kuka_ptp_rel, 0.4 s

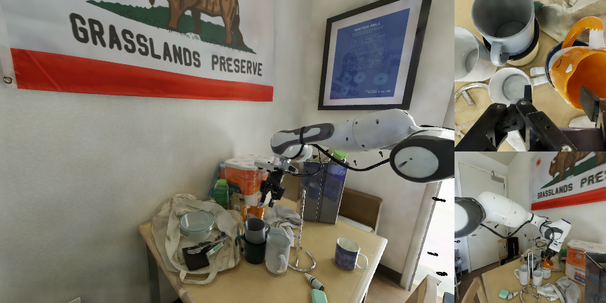R joints -6 53 -6 -60 29 105 83, 759 -30 187, 0 41 -91, 97 -21 -10, 56. Camera 279 604 604, 75 -62 -22, -63 -78 1

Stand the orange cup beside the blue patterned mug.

PTP_REL {A1 -0.43, A2 0.35, A3 0.82, A4 -1.03, A5 1.00, A6 2.00, A7 -1.93}
GRIP(55.7)
